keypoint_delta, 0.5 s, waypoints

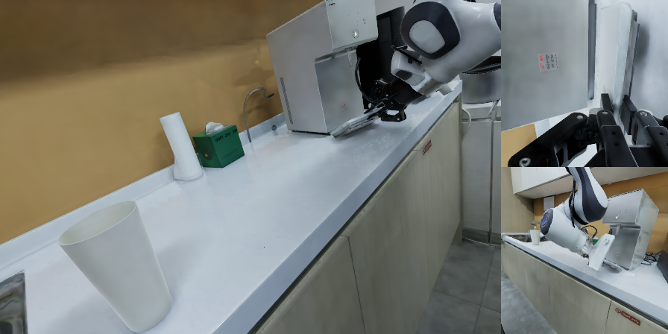R 313 196 779, -43 48 76, 21 87 -44, 11. Camera 254, -9 32 94, 96 27 0

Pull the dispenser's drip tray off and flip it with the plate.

R507485487506502502502483513
